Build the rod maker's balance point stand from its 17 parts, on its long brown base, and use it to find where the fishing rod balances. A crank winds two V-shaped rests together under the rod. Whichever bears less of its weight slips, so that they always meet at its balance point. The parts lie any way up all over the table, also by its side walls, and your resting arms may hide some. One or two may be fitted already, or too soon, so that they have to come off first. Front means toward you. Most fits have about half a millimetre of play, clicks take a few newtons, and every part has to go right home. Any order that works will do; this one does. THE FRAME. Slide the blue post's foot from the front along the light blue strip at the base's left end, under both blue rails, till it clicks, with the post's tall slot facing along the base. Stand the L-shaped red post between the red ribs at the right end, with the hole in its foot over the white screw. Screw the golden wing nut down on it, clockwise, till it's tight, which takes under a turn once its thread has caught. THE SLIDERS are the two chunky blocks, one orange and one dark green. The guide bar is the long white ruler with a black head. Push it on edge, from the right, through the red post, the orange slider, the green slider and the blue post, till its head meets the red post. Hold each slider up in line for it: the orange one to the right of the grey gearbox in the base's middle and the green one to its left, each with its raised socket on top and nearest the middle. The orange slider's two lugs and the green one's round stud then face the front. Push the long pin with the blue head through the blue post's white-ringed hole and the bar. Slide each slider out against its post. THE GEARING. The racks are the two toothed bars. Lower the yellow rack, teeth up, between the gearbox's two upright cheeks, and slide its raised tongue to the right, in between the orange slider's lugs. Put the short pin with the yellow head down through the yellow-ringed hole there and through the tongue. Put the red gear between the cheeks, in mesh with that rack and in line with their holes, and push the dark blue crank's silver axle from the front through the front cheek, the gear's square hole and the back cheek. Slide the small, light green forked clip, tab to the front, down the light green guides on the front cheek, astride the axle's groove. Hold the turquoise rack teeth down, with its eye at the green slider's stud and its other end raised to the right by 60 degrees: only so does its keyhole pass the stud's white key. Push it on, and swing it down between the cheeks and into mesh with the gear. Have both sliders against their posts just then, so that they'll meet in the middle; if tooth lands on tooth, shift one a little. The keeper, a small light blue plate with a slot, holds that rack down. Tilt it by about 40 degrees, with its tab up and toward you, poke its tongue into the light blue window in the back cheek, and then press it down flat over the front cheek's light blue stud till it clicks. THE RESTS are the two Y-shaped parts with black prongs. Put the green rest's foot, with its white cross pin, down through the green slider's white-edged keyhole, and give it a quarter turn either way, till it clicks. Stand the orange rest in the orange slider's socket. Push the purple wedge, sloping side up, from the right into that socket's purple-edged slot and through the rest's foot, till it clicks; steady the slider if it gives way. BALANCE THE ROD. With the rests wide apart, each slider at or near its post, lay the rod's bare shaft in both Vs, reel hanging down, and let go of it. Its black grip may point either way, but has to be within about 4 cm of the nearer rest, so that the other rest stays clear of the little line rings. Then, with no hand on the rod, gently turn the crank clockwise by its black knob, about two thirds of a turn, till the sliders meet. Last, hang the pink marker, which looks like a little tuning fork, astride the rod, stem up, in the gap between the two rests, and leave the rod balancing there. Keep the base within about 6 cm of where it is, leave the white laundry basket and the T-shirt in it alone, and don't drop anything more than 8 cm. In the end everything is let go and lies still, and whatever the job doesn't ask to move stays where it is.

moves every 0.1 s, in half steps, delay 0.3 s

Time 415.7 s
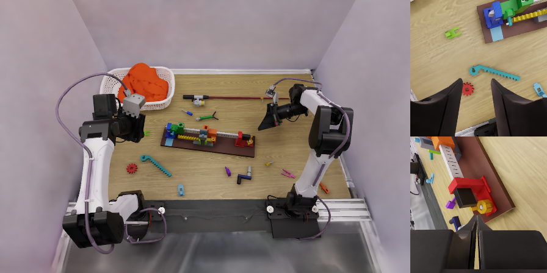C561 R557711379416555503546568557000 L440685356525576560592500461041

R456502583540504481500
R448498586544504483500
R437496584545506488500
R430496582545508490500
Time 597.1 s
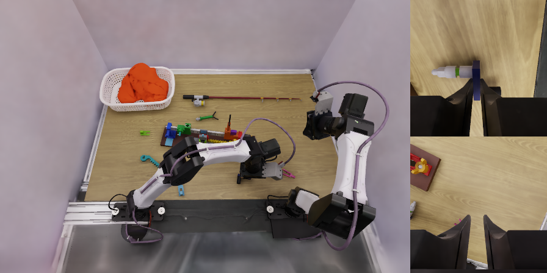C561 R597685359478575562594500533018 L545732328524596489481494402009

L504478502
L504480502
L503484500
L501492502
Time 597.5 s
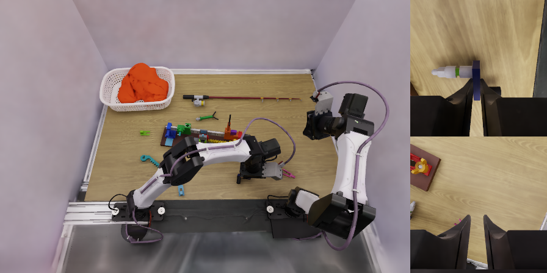C561 R597685359478575562594500533018 L545731328524596489481494402009

hold
L500506500
L499506498
L499506498
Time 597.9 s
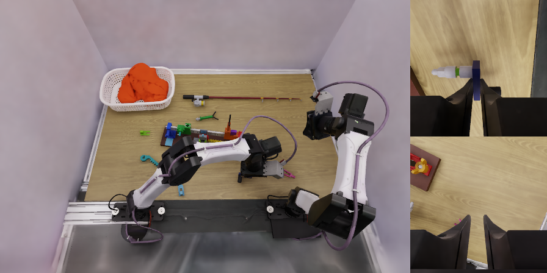C561 R597685359478575562594500533018 L546728329526596490481495402009

L500506500
L498506501
L498506501
L500506500
L499506498
L500504500
R484500492494498502500 L500504500
R470500485490494503500 L500504500
R446512472482492506500 L500504500
R424522459476490507500 L500504500
R425526453474492509500 L500504500
R427540449473496510500 L500504500
R432552446470498509500 L500504500
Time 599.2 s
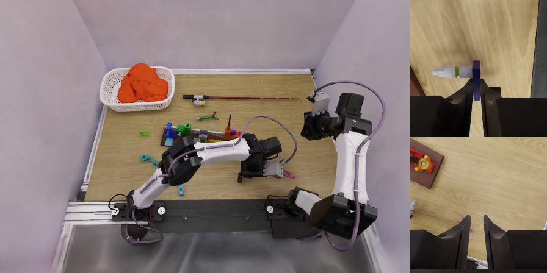C561 R592686358476578558593502537018 L546728329526596490481495402009

R435554450470500509500 L500504500
R444550459473500507500 L500504500
R452546468479504505500
R458544476485504503500 L500504500
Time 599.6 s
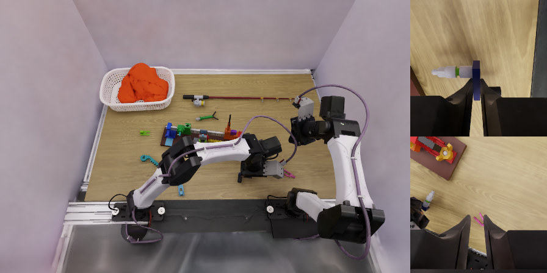C561 R581692351470582548590509542018 L546728329526596490481495402009

R461540486490504503500
R463534497495504503500
R473522504
R485512506
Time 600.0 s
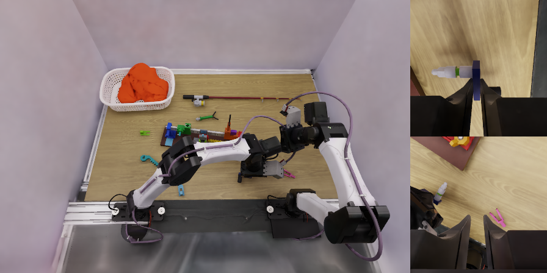C561 R574699346468586539590515542018 L546728329526596490481495402009

R492502506
R493500505
R494502502
R494502499
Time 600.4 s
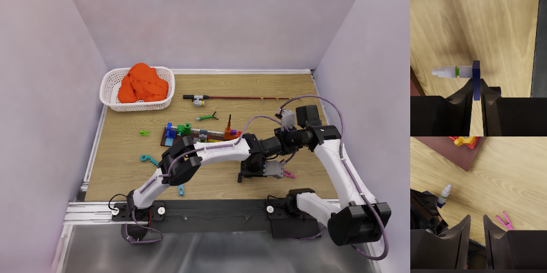C561 R572702347468586539590516540018 L546728329526596490481495402009

R494502499
R496502498
hold
hold
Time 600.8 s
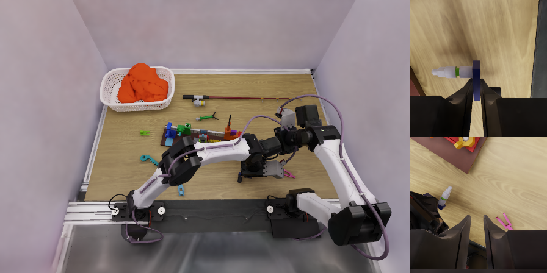C561 R571702347468586540590516540018 L546728329526596490481495402009

hold
hold
hold
hold
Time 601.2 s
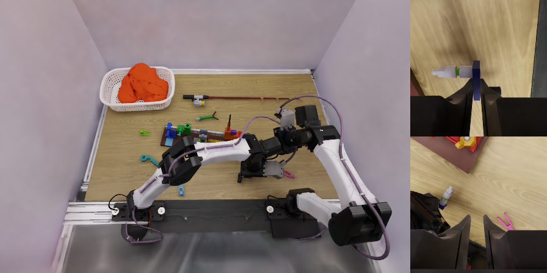C561 R571702347468586539590516540018 L546728329525596490481495402009

L500500500
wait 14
L494490499500500503491
L490478500
L477470499500502507491
L464462498501504512491
L456454497501504512491
L451450500504506512491
L439442504504508512491
L426436506505508514491
L408434509504506517491
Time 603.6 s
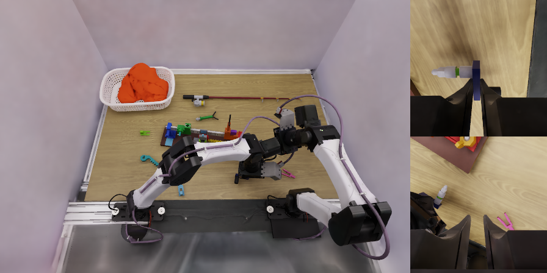C561 R571702347468586539590516540018 L541728327518598487480491402009

L391440509504504519491
L385448511503504522491
L382452510501504522491
L384452509498502518491
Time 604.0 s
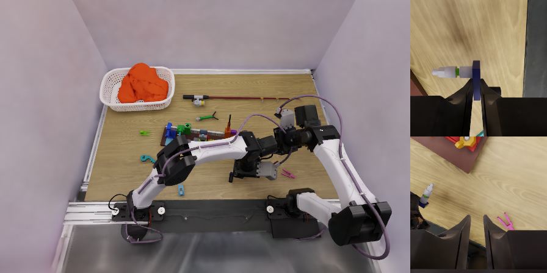C561 R571702347468586539590516540018 L533722327513598488479491403009

L383454508497500517491
L406460506498500514491
L407460505497498510491
L406464503496496508491
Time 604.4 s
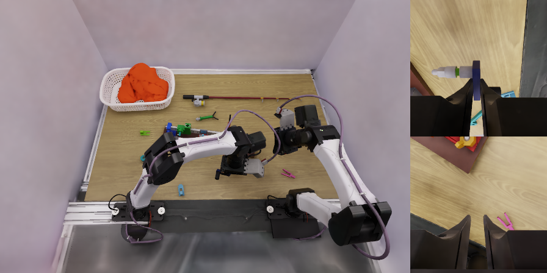C561 R571702347468586539590516540018 L518718328505599486480487403009

L388466501491494509491
L412466501493496505491
L414470500488490494491
L412478497484486484491
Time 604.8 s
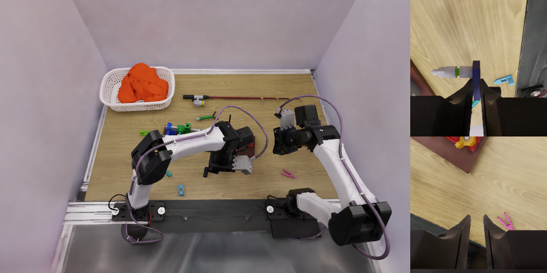C561 R571702347468586539590516540018 L506715330502599485485485402009

L427484493485488486491
L450486506489488471491
L479492512493490459491
L492502516494492450491
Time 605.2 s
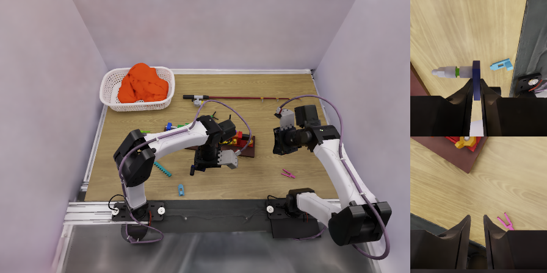C561 R571702347468586539590516540018 L492713331506598480494480402009

L501502529498492442491
L521498539506498437491
L534498544511504436491
L542496549516508437491
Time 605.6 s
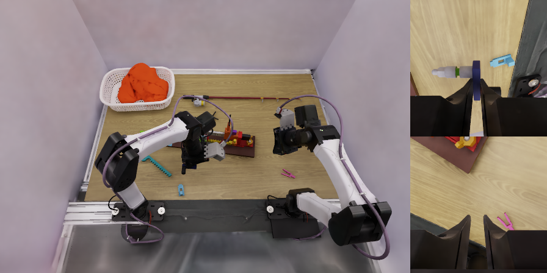C561 R571702347468586539590516540018 L487714333521595478499478402009

L545494549520512439491
L539492538518512450491
L535488532519514454491
L533486528518514460491
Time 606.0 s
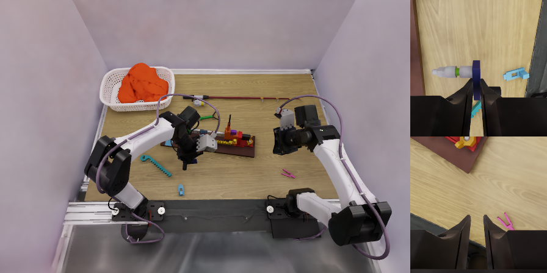C561 R571702347468586539590516540018 L489717340545587483498482402009

L527486525517514466491
L524484520515512470491
L520488515514510475491
L517494510511510477491
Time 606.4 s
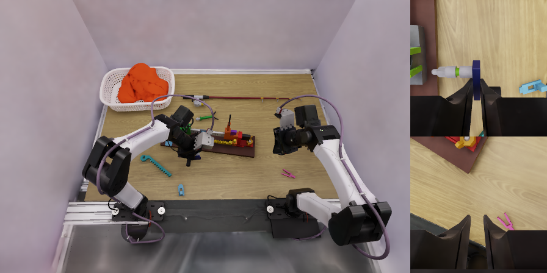C561 R571702347468586539590516540018 L492719345560579487492490401009

L514498510512510479491
L514496510510508480491
L512494506507508483491
L510490503505506487491
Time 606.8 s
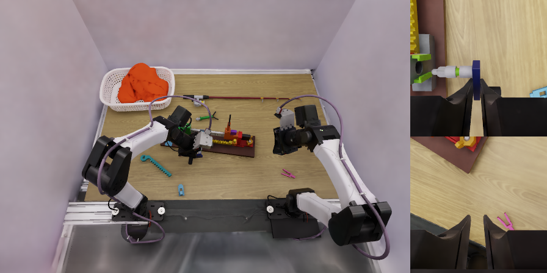C561 R571702347468586539590516540018 L493720347565575489488495401009

L508488501504506488491
L506490498501504492491
L505490497501504492491
L505492497500504493491
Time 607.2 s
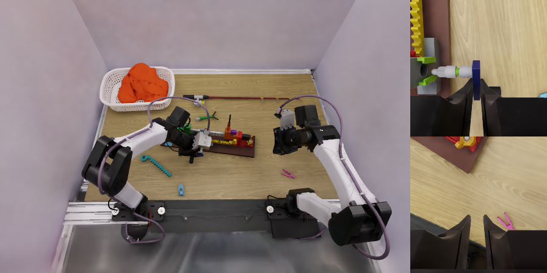C561 R571702347468586539590516540018 L494720349568573490487499401009

L505492497500504493491
L503492498
L503494498
L502496499
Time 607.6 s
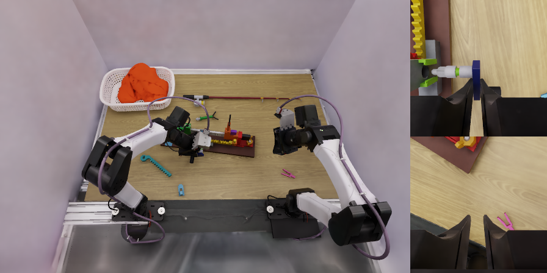C561 R571702347468586539590516540018 L495720349569571490485500401009

hold
hold
hold
hold
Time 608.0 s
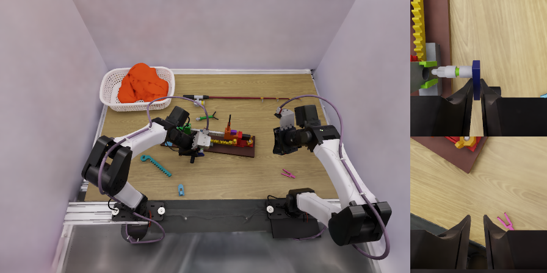C561 R571702347468586539590516540018 L495719348571570489484500401009

R496484505502500499500
R494470509504498499500
R476456529515494497500
R461444552527492496500
R461450555528492497500
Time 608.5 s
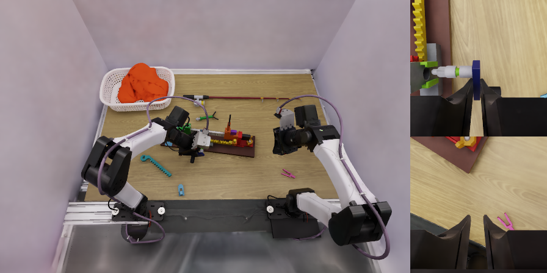C561 R570702347467587538590516541018 L495719348571570489484500401009

R453460565534494500500
R445468574540496501500
R439470576544496503500
R428482571545496507500
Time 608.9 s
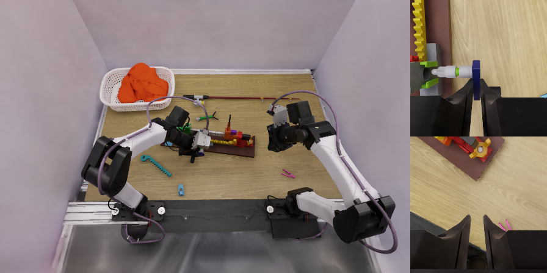C561 R564698350466584541587511549018 L495719348571570489484500401009

R427496567544498510500
R425498563543498511500
R417498556543498516500
R414494551545500522500
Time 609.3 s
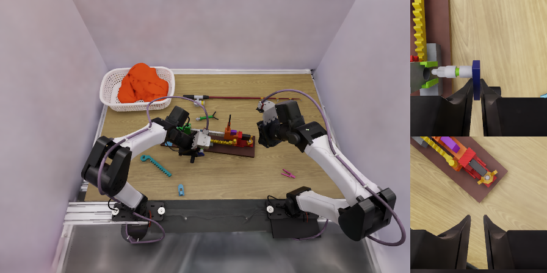C561 R554698356461577551582503557018 L495719348571570489484500401009

R412496545546500524500
R413498533545500529500
R415496526545502532500
R418494519543502536500
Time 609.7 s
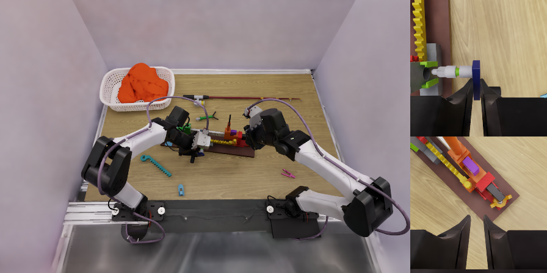C561 R541705358454568558577498563018 L495719348571570489484500401009

R430488513539502538500
R444482511537504538500
R455474510533506536500
R461468511529506534500
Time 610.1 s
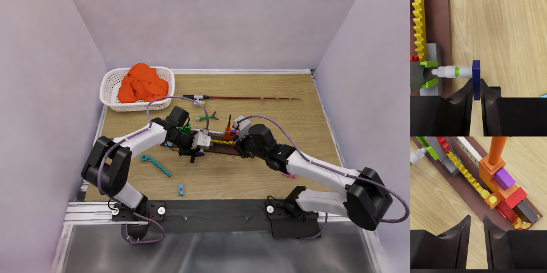C561 R532712356447558562574496567018 L495719348571570489484500401009

R468466513524506530500
R476464515520508525500
R482468516516508523500
R486472512515508521500
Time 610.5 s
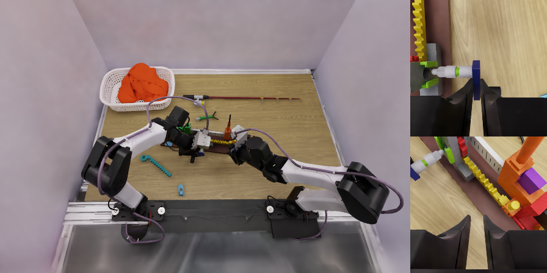C561 R526716353439545565572497569018 L495719348571570489484500401009

R491480511513506518500
R491484509512506516500
R491482509512506516500
R490478510512506516500
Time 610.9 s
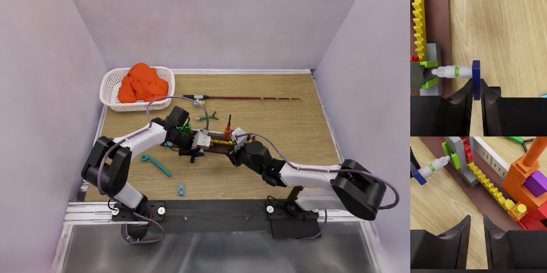C561 R524717352438540567572497569018 L495719348571570489484500401009

R492474513510506515500
R492468516510506515500
R493468515509508513500
R495472513508506511500
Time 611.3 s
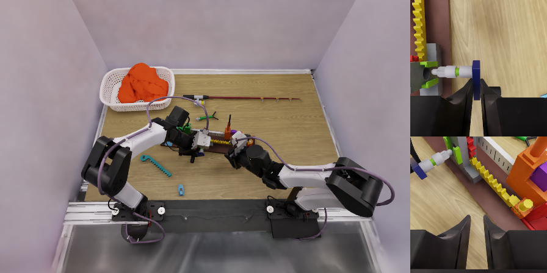C561 R524719352437539567572498569018 L495719348571570489484500401009

R496476512507506510500
R498480511504506509500
R500486510503504508500
R502492506
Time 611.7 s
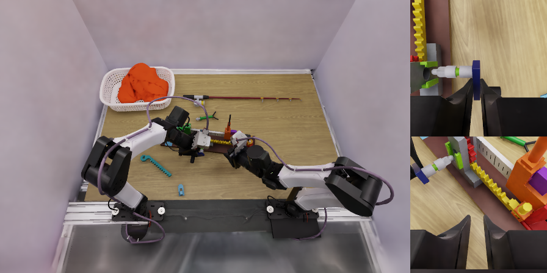C561 R523717352436535568573498569018 L495719348571570489484500401009

R502496503
hold
hold
hold
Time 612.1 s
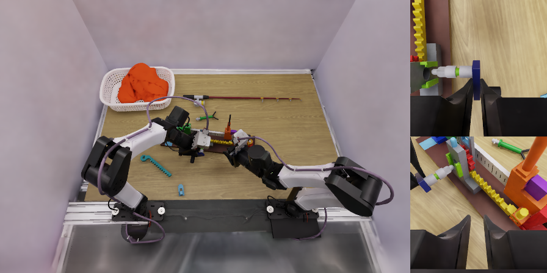C561 R522715353436532570574500568018 L495719348571570489484500401009

L499502506501498504491
L499502513501498509491
L499502513503498508491
L503500510502498506491
L504498509
L504496509
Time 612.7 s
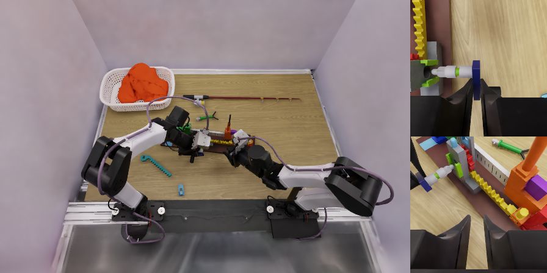C561 R522715353436532570574500568018 L494720349569571491485501401009

L506496508
L506494508
L506496505
L504498502
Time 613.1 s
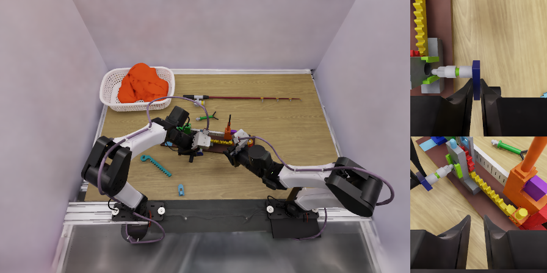C561 R523715353436531570574500567018 L494720350568572492486502401009

hold
L500504497
L500500497
hold
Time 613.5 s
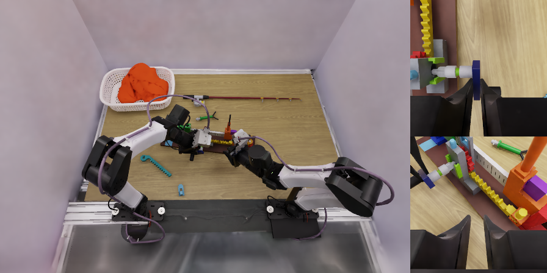C561 R523715353436531570574500567018 L495719351568572492486502401009

hold
hold
hold
hold
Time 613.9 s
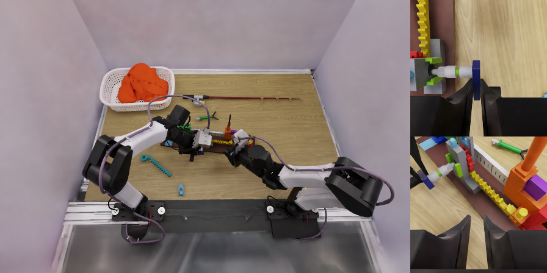C561 R523715353436532570574500568018 L495720350568573491486501401009

L503498500
L506500498
L506500498
hold
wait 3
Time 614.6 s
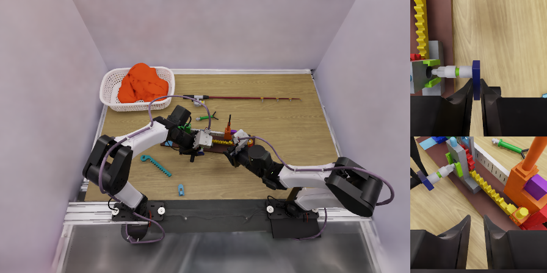C561 R523715353436532570574500568018 L495720350568573490486500401009

hold
hold
hold
hold
hold
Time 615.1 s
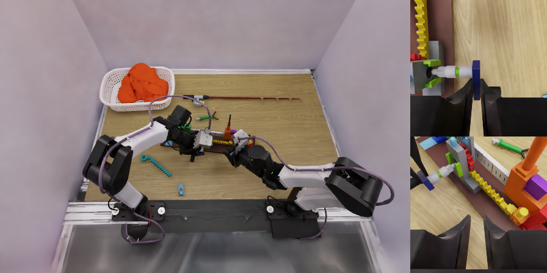C561 R523715353436532570574500568018 L495719350568573491486501401009

hold
hold
L498500501
L497500507
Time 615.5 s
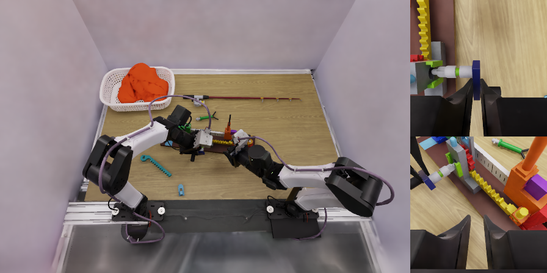C561 R523715353436532570574500568018 L496719350568573492486501401009

L498500511
L500500517
L504498519
L502498523
L503498528
L502496523
L502498520
L503498522503504498491
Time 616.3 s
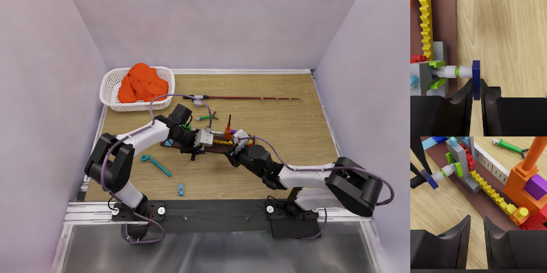C561 R523715353436532570574500568018 L496719352568573491487501401009

L503496522503504498491
L504496519505504497491
L503496515505504497491
L504496512505504497491
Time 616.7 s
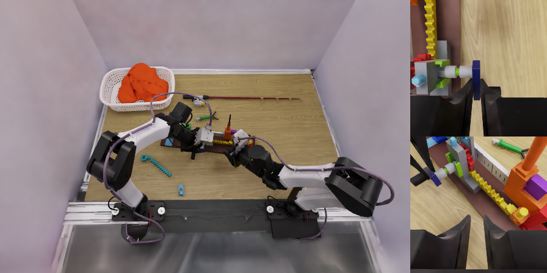C561 R523715353436532570574500568018 L496720354567573491487499401009

L504496512505504497491
L504496512505504497491
L504496512
L504498509
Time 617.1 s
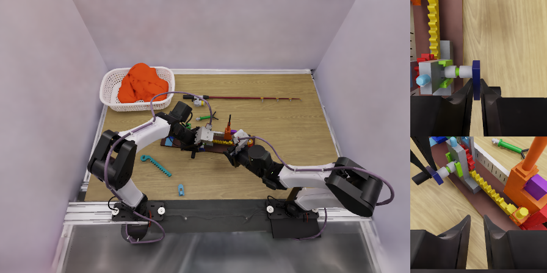C561 R523715353436532570574500568018 L496719354567573491487500401009

L502498503
L504498499
L504498499
L504498499
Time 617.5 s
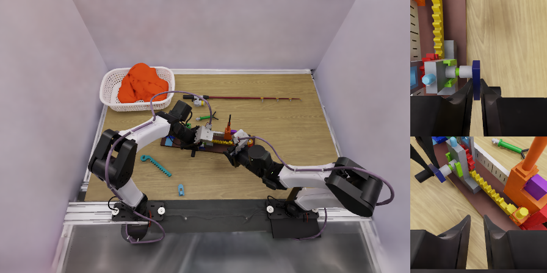C561 R523715353436532570574500568018 L496719356567573492486502401009

L504498499
L504498499
L504498499
L504498499
L504498499
L504498499
L503498505
L504498509
L504498512
L504498517
L503498522
L504500527506500501491
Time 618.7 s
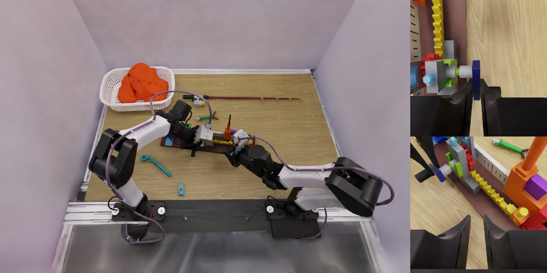C561 R523715353436532570574500568018 L496719356568573491486500401009

L505498531511500502491
L506498535516500501491
L506498540520500500491
L504494537519500499491
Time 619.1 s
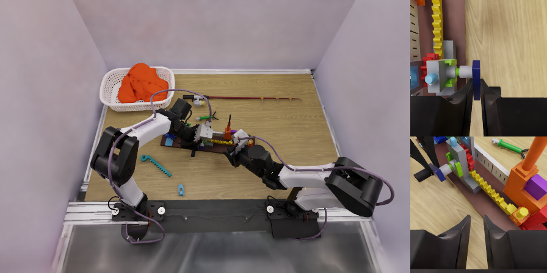C561 R523715353436532570574500568018 L496719356568572488486496401009

L506494535519500499491
L506494535519500499491
L506494535519500499491
L507494534519500499491
L507494534519500499491
L506494535519500499491
L506494535519500499491
L506494533517500500491
L506494533517500500491
L506494533517500500491
L506494533517500500491
L506494533517500500491
L507494534517500500491
L505496531522500499491
L503498528526502499491
L504498527526502499491
L503498528526502499491
L502496530522500499491
L502496530519498499491
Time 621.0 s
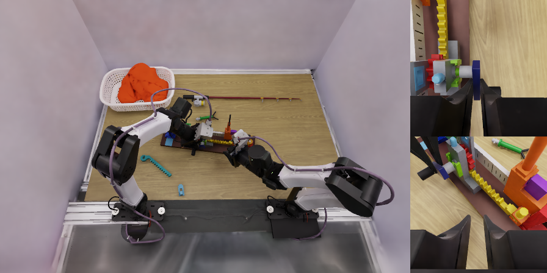C561 R523715353436532570574500568018 L496719357568572489486498401009

L503494525512498499491
L504492527512498499491
L506492525512500499491
L504492527512498499491
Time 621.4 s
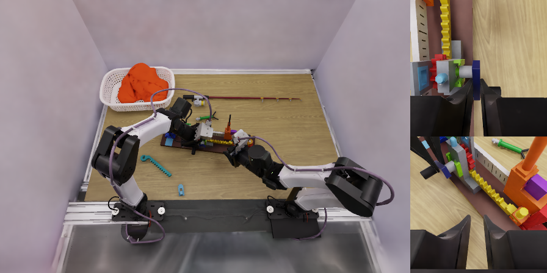C561 R523715353436532570574500568018 L496719358568573491486501401009

L506492525512500499491
L504492527512498499491
L504492527512498499491
L504492527513500498491
L506494525512500499491
L505494524512500499491
